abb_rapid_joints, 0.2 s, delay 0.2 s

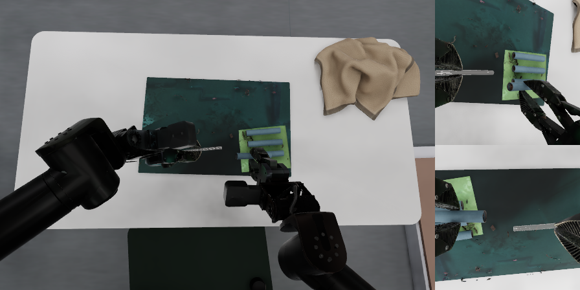R joints 4 -34 38 -112 48 44 37, 400 -183 67, 54 12 -83, 84 -16 52, 17. L joints -50 29 -77 -84 20 32 -37, 429 -31 99, 3 -58 -82, -100 -3 -2, 6. Camera 308 -34 850, 17 -7 -98, -10 -99 5
T_ROB_R: MoveAbsJ [3.6,-33.7,37.8,-111.8,48.2,43.7,37.3], vmax, fine, tool0;
T_ROB_R: g_MoveTo 17.3;
T_ROB_L: MoveAbsJ [-49.8,29.0,-77.2,-84.4,20.1,31.9,-37.2], vmax, fine, tool0;
T_ROB_L: g_MoveTo 6.2;

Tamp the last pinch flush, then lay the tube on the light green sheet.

T_ROB_R: MoveAbsJ [-12.6,-35.4,49.0,-104.9,56.0,50.7,68.1], vmax, fine, tool0;
T_ROB_R: g_MoveTo 10.9;
T_ROB_L: MoveAbsJ [-41.7,23.5,-75.2,-56.2,18.9,0.5,-39.4], vmax, fine, tool0;
T_ROB_L: g_MoveTo 0.0;
